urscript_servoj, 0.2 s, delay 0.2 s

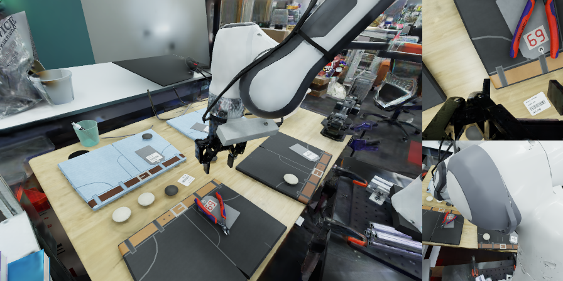R joints 44 21 -19 -128 15 148 42, 501 227 106, 0 2 -100, 52 85 2, 68. Camera 308 608 481, 42 -71 -56, -83 -55 7
servoj([0.7595, 0.3665, -0.3275, -2.2283, 0.2623, 2.5860, 0.7403])
rq_move(59)

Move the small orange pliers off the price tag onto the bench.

servoj([0.8366, 0.3198, -0.3602, -2.2746, 0.2113, 2.5833, 0.8979])
rq_move(60)
